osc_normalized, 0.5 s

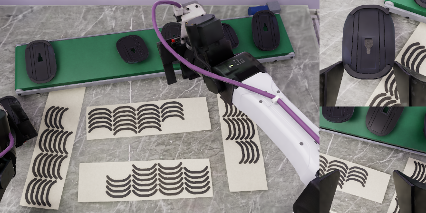R 411 -70 187, 66 30 -69, 41 -91 0, 85. L 261 368 88, 70 40 -59, 49 -87 0, 77. Camera 2 -5 863, 39 -1 -92, 3 -100 2

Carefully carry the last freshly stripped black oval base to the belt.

[0.000, 0.000, 0.000, 0.000, 0.000, 0.000, -1.00, 0.259, -0.238, 0.076, 0.066, -0.092, -0.114, -0.51]
